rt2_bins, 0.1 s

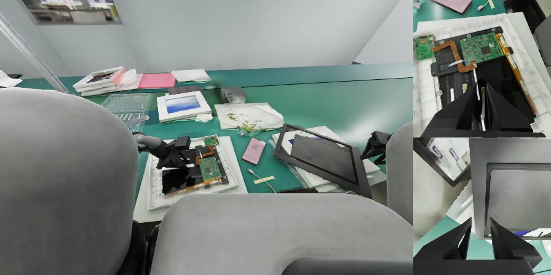R 301 -519 87, 2 -1 -100, 54 84 0, 35. L 310 141 37, -6 -64 -76, -100 9 0, 19. Base. Camera 62 60 447, 69 0 -72, 0 -100 0

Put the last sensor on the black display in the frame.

0 128 128 128 128 128 128 156 132 134 135 129 128 134 200 128 128 128
